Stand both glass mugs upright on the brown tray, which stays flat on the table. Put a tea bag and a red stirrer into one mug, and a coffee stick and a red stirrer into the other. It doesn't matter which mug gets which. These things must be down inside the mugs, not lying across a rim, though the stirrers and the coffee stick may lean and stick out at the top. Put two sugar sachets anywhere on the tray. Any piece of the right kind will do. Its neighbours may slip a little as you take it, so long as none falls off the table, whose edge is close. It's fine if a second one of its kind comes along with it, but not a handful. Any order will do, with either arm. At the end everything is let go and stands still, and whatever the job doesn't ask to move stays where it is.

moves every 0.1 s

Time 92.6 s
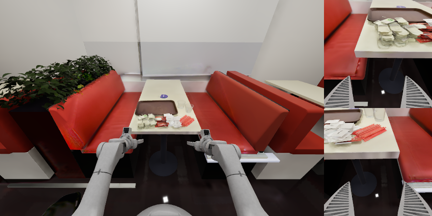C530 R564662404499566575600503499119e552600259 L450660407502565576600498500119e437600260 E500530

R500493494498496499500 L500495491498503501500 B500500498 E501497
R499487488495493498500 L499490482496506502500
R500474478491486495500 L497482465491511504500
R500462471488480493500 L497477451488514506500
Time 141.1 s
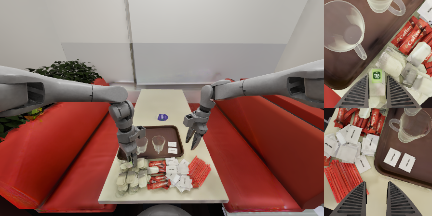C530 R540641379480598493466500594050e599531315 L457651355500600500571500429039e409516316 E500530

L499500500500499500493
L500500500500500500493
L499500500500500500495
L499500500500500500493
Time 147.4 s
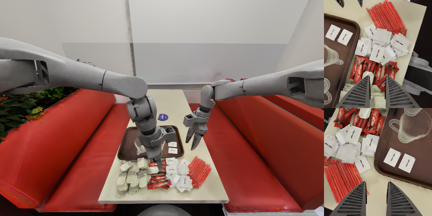C531 R538641379480598493466500594050e597531316 L495635338511599506533502405036e420504319 E500530

L526528467493512515500
L516531480496508509500
L506525487497504504500
L502516493e516500501
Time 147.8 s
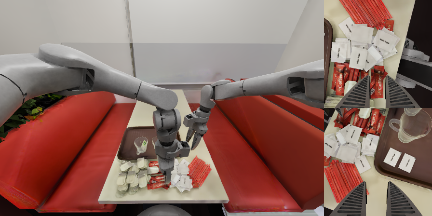C530 R540641379480598493466500594050e599531315 L502646330500600500523500403036e442507325 E500530

L499507497e509494499
L504498502
L503498501
L502499500
L502499500
L502499499
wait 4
L501504500
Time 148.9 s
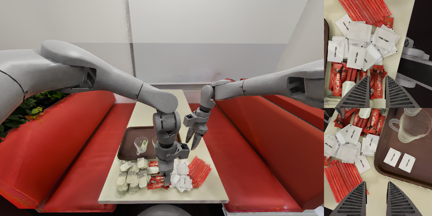C530 R540641379480598493466500594050e599531315 L502647330500600500523500403036e444507325 E500530

L501509500
L500515499
L499519498
L499515498e507505501
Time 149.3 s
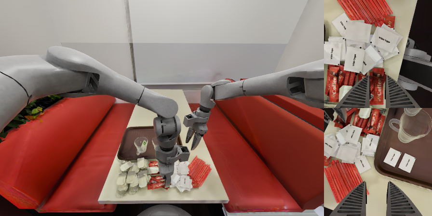C530 R540641379480598493466500594050e599531315 L502652330500600500522500403036e445509326 E500530

L499511497e507500500
L500504501
L499501502
L498501501500499500495
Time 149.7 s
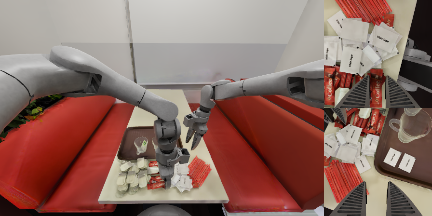C530 R540641379480598493466500594050e599531315 L503653330500600500522500403035e447509326 E500530

L498501501500499500495
L497501501500500501493
L498501500500500501493
L498501500500500500493
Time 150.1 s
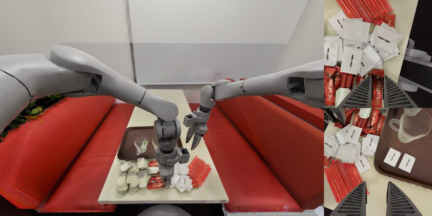C530 R540641379480598493466500594050e599531315 L503653330500600500523500403025e447510326 E500530

L498500499500500500493
L499500499500500500493
L500500499500500500493
L500500499500500500507
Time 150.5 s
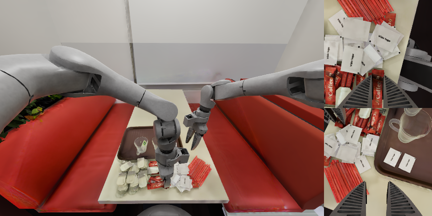C530 R540641379480598493466500594050e599531315 L502654330500600500523500403023e447509326 E500530

hold
L500493500
L500486500
L500478501
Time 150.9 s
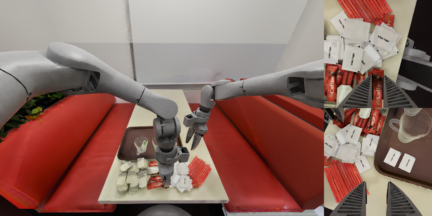C530 R540641379480598493466500594050e599531315 L502650330500600499523500403023e446507325 E500530

L500472501
L500478503
L500485503
L500492501e503490497
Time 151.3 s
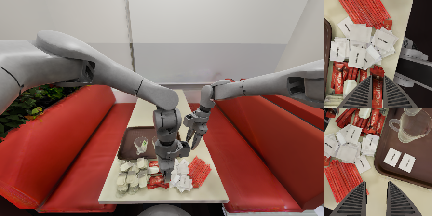C530 R540641379480598493466500594050e599531315 L502643330500600500523500403023e445502324 E500530

L500496500e504493498
L502499501
L502500500
hold
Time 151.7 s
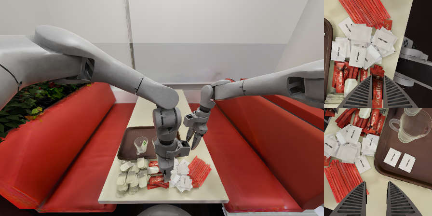C530 R540641379480598493466500594050e599531315 L502642330500600500523500403023e444500323 E500530

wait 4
L500496508502498497500
L499493517504496494500
L497486535507492488500
L496480547509489484500
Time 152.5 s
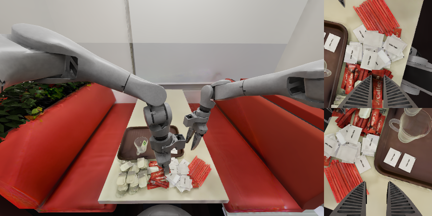C530 R540641379480598493466500594050e599531315 L502639340511599507530504405023e433500321 E500530

L494477551510487481500
L494476551510487481500
L494477550509487481500
L494478551510487481500e445524473
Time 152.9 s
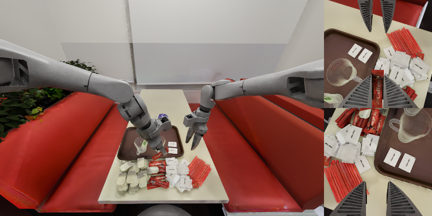C530 R540641379480598493466500594050e599531315 L501629362534590526547508412023e410503313 E500530

L493481550510486481500e451530473
L492485547509486480500
L493489548509487480500
L493491550509488481500
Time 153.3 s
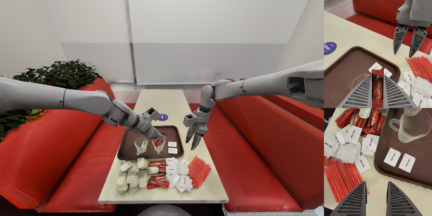C530 R540641379480598493466500594050e599531315 L500622382551573545563504422023e395514305 E500530

L493508542507489485500
L494522534506491488500
L496532516503495493500e502534503
L498538502e504529504
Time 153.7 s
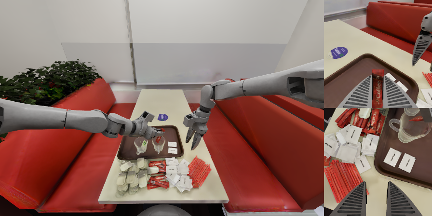C530 R540641379480598493466500594050e599531315 L498630394556561556571500429023e394526304 E500530

L500534497
L500527499
L500517500
L500512499
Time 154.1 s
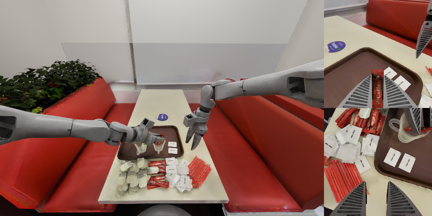C530 R540641379480598493466500594050e599531315 L498639393556562556571500429023e396532306 E500530

L500506500500500500514
L499503500500500500510
L499501500500500501505
hold
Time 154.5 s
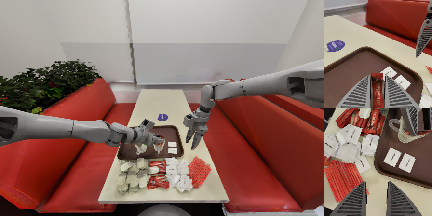C530 R540641379480598493466500594050e599531315 L498640393556561556571500429033e396532306 E500530

hold
L498501500
hold
hold
hold
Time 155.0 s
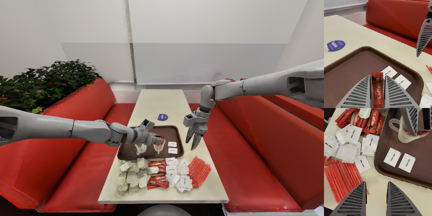C530 R540641379480598493466500594050e599531315 L498640393556562556571500429033e396532306 E500530

hold
L497492497
L494484494
L486469488
L478458482499500501500
